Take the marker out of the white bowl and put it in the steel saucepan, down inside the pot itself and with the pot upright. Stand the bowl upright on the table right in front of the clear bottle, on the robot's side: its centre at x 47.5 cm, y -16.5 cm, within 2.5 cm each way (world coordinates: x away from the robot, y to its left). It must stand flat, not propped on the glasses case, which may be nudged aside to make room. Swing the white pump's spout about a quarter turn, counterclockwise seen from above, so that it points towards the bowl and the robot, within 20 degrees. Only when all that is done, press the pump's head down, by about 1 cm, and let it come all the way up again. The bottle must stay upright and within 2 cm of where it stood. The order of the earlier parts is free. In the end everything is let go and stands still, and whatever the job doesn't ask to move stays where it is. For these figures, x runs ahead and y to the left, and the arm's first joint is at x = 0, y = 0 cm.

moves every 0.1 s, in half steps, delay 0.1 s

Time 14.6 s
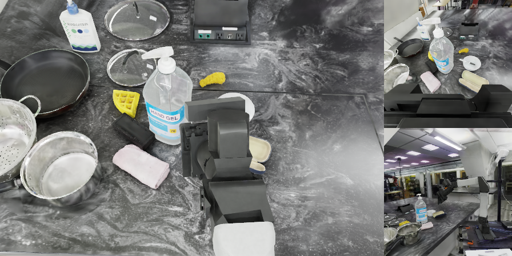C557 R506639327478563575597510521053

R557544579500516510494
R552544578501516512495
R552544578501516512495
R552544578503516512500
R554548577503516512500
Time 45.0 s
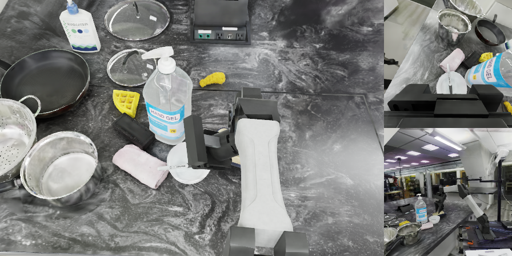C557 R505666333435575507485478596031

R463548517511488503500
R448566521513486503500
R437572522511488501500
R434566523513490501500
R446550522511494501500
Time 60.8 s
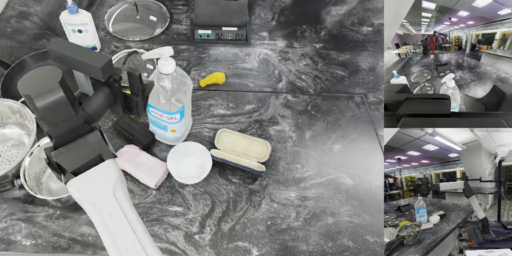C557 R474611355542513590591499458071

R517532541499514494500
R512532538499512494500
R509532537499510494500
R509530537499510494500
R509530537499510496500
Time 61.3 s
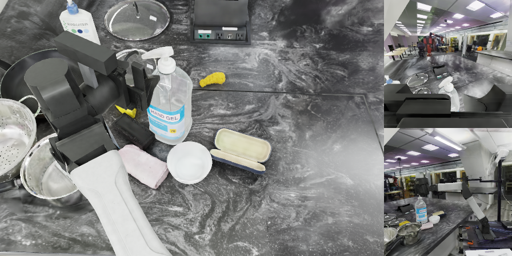C557 R477611358547511588588499453071

R508530533499510496500
R505532530497508497500
R502532526497506497500
R500532525495504497500
R502532524495504497500
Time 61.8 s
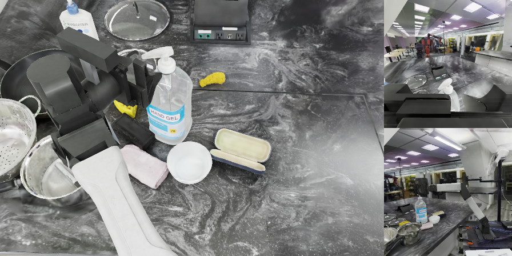C557 R478611360549510586587500450071

R502534524495504495500
R501538520493504496500
R499532513495502495500
R498516507
hold
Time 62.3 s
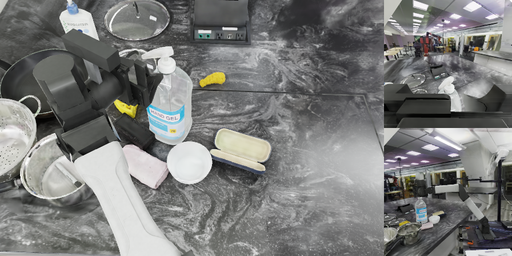C557 R478615363551510585586497449071

R501494498
R500494498
R500494498
R500494498
R500494498
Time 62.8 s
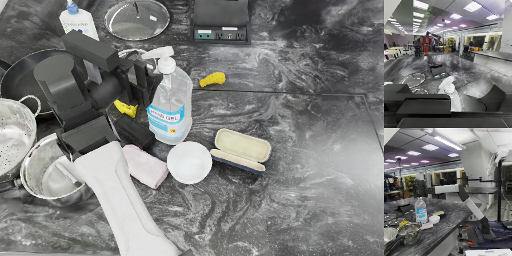C557 R478615363551510585586497449071

R501496496
R501496496
R501498496
R501498496
R501496496
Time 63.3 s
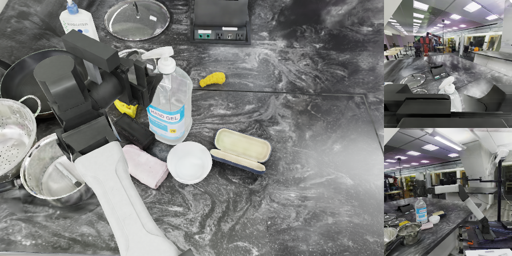C557 R478616363551510585586497449071

R501494496
R501492496
R501492496
R501490496
R501490496
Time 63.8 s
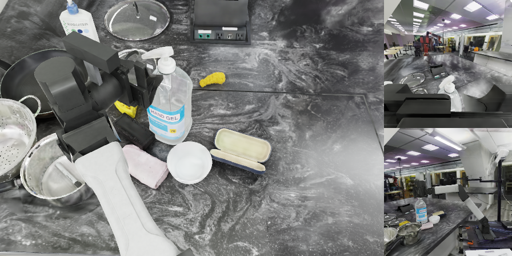C557 R478616363551510585586497449071

R501490496
R501492498
R500494498
hold
hold
hold
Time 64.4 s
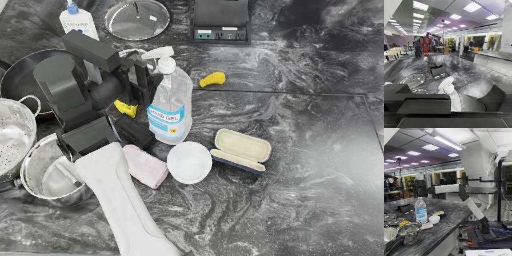C557 R478615363551510585586497449071

R500502510498496500500
R503502520500490500500
R507502535500482500500
R514502548500476500500
R518502555500472500500
R515504558500468500500
R505504554498466500500
R498504550498466500500
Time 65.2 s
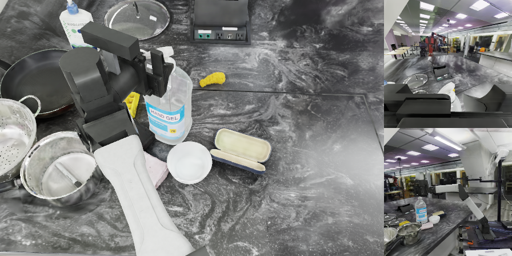C557 R483615370542510590591497458071

R498504542498470500500
R498504533500476500500
R500502523500486500500
R501502512500494500500
R505502503500504500500
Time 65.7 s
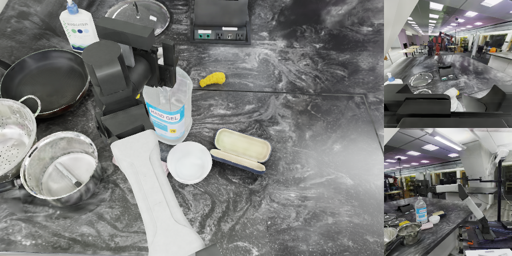C557 R484615374532512594595497468071

R507502496502510500500
R507502488502518500500
R511502479502524500500
R514502472502530500500
R515504467502532500500
R515504463502534501500
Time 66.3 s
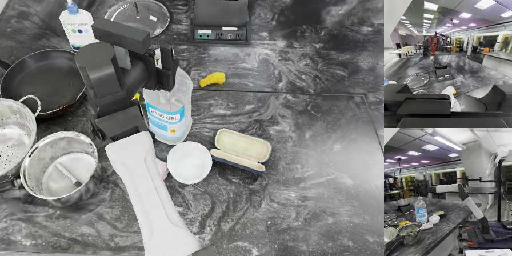C557 R485615372541511591591496459071

R513504462502534501500
R511506460502534501500
R510508458502532501500
R511508462500530502500
R514510464500530500500
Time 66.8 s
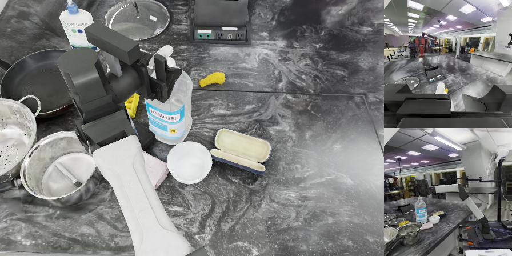C557 R488614365557509582582497443071

R519510468500528500500
R520510472498526499500
R519512477498522499500
R518512481498518499500
R516510488498514499500
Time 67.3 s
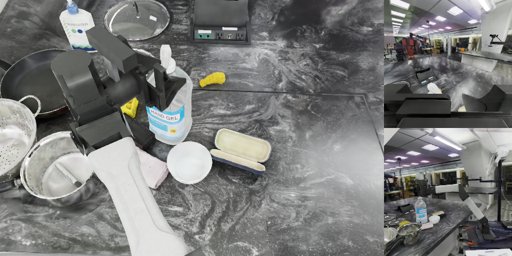C557 R491613360569507572572498431071

R515512492498512499500
R513512495498508499500
R514512497496508499500
R514512499496506499500
R515512500496506499500
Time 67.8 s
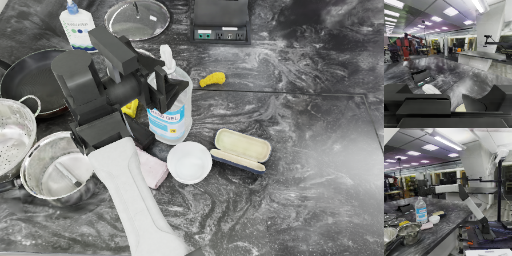C557 R493613358572507569569498428071

R515510502
R515510502
R515510502
R513510503
R511510503
R511510503
R511508503
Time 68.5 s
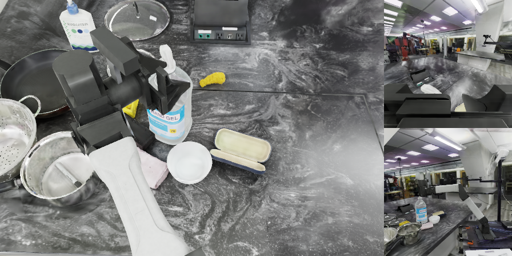C557 R494614358573507568568498427071

R507506502
R501504504
R497502503
R495502503
R495508503
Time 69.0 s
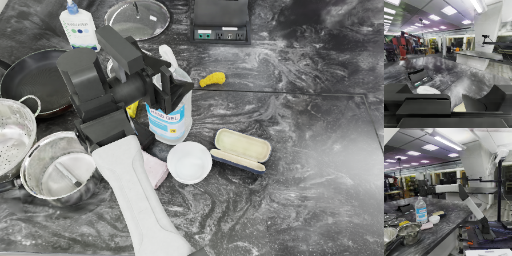C557 R496614358574508567567497426071

R495510503
R495510503
R495510503
R495510503
R495510503
R492510502
R487510499
R483510496
R480506493
R475498492502498500500
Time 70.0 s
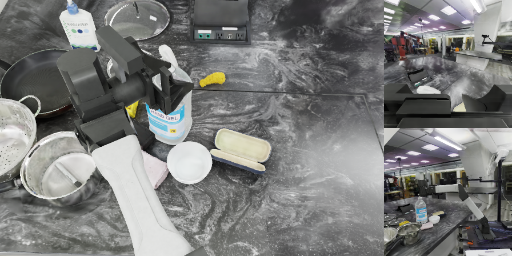C557 R496614358575508566566497425071

R473492490
R475478492505498497500
R483466496507498496500
R491458504509498496500
R498460509509494496500
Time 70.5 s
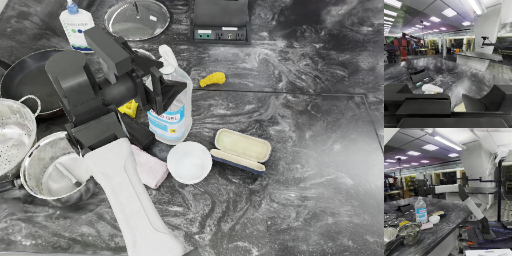C557 R492612357574506567567497426071

R505466519507490496500
R507474529507486496500
R511482536505482495500
R517486543503480495500
R517494541501482496500
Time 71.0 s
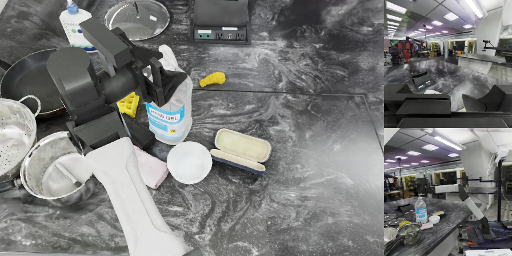C557 R493607360572502570570498428071

R511498536501482498500
R502504526500486498500
R495510520498488499500
R495514514496490501500
R495518512496492501500
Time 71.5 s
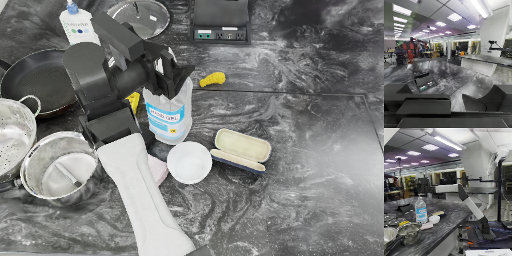C557 R495607363568502573573498432071

R497518511494492500500
R499516511496492499500
R499522511493494498500
R499526511491494498500
R500532510489494499500
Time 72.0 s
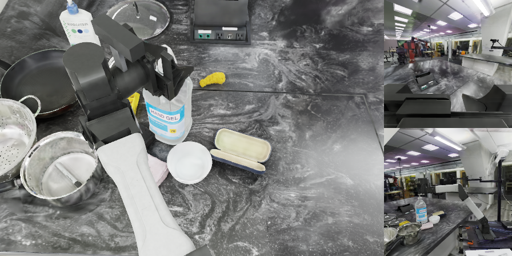C557 R495608364567503574574498433071

R500534510489494497500
R499534513489494497500
R501534512489494497500
R501534512488496495500
R500530510491496496500
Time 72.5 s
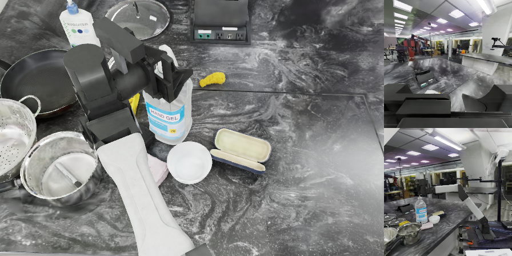C557 R494611364567505574574496433071

R500528510490494494500
R500528510490494494500
R500528510490496494500
R500530510490496494500
R500528510491496496500
R500528510491496496500
R500528510491496496500
R500528508491496496500
R500528506490496494500
R497526505490498494500
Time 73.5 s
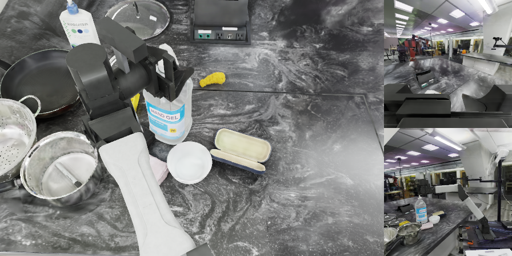C557 R495611365566505575575497434071

R499526502490498494500
R498524500488498493500
R498524500488498493500
R498526500488498493500
R498526500488498493500
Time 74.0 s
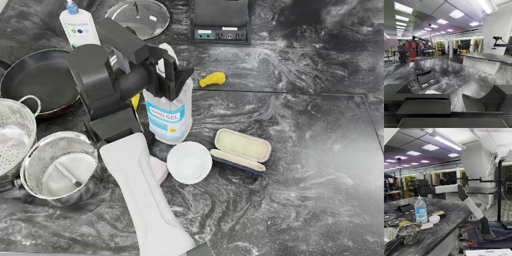C557 R495611365566504575575499434071

R498524500486498493500
R498524500486498493500
R498524500486498493500
R498524500486498493500
R498524500486498493500
R498524500486498493500
R498524500486498493500
R498524500486498493500
R498524500486498493500
R498524500486498493500
R498526500486498493500
R498526500486498493500
R498524500486498493500
R498524500486498493500
R498524500486498493500
R498524500486498493500
R498554500476498487500
R497584503465498482500
R496606501457498478500
R498624500451498475500
R496626501449498476500
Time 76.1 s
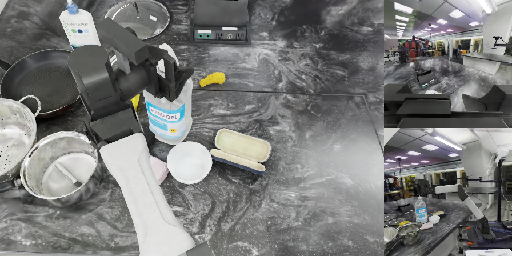C557 R495612365566504575575499434071

R498626500448498474500
R498626500448498474500
R498628500448498472500
R498630500446498472500
R498632500446498472500
R498632500446498472500
R498634500445498470500
R498636500443498471500
R498636500443498471500
R498638500443498471500
R498638500443498471500
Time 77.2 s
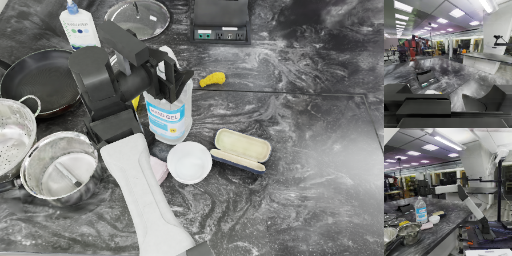C557 R495613365566505575575498434071

R498640500443498471500
R498640500443498469500
R498642500443498469500
R498642500443498469500
R498642500443498469500
R498640500443498471500
R498638500443498471500
R498640500443498469500
R498606500455498476500
R497572503467498484500
R498538500481498488500
R498506500492498494500
R499474496502498500500
R502446491511498503500
R505424486518498508500
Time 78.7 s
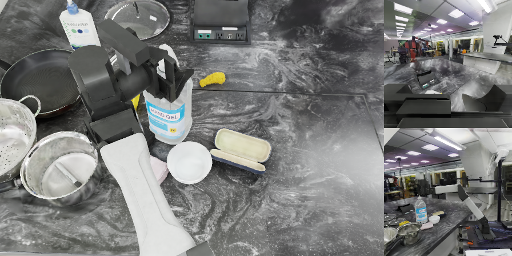C557 R495612365566504575575500434071

R506404482528498512500
R506404482526498512500
R506406482525498510500
R506414482523498511500
R508422482521502509500
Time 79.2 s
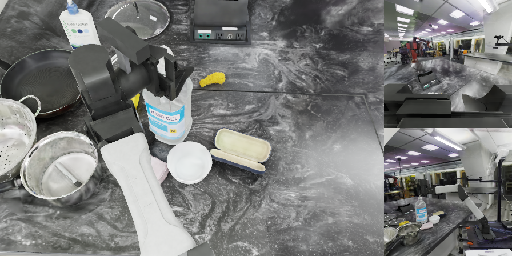C557 R494611366565504576576500435071

R487422472521498509500
R467420467521496511500
R440420457521490511500
R418420451521486511500
R415422449521486511500
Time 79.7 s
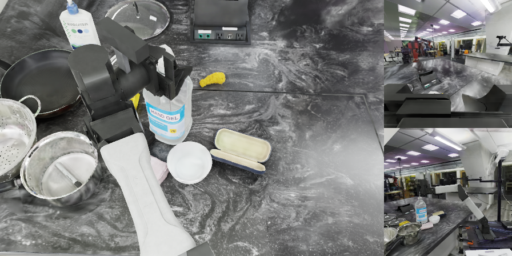C557 R492611366563504578578500437071

R410418446522484513500
R427410448524488515500
R443406453525490516500
R467406457525496516500
R471406460525496516500
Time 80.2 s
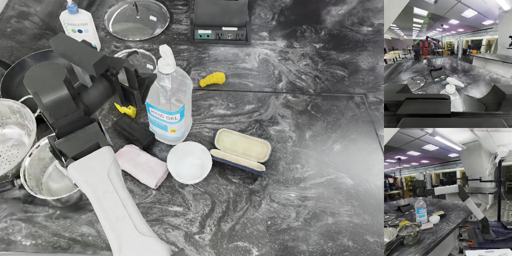C557 R475613362553505585585498447071

R471406460523496517500
R469406458523496517500
R469406460523496517500
R474404461525498518500
R483404465525498518500
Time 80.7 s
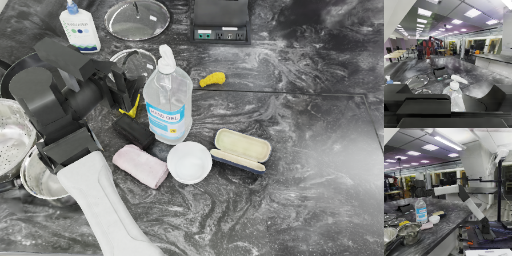C557 R469613360549505587587497451071

R485404465523500519500
R483404467523500519500
R481404466523500519500
R483402467526500520500
R488402468526500520500
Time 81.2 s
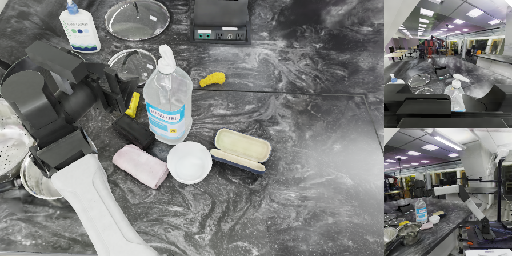C557 R466613359547505588588496453071

R495402470526502520500
R497404472526502520500
R497404472526502520500
R497404472526502520500
R499404473526504520500
